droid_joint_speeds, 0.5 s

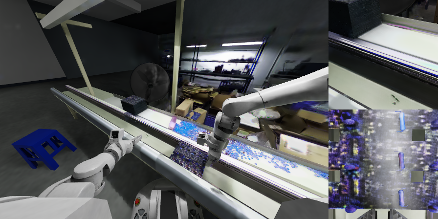R joints 48 -55 -144 -125 97 -56 -9, 209 -248 125, 0 0 -100, 84 -54 0, 11. L joints 110 0 -2 -162 -1 60 -1, 311 239 256, 89 0 -46, 0 -100 0, 118. Base. Camera -116 26 709, 86 0 -51, 0 -100 0

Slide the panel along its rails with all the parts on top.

[-0.21, 0.32, 0.27, 0.26, 0.27, 0.01, -0.09, 0.90, 0.00, 0.00, 0.00, 0.00, 0.00, 0.00, 0.00, 0.01, 0.000, 0.000, 0.000]
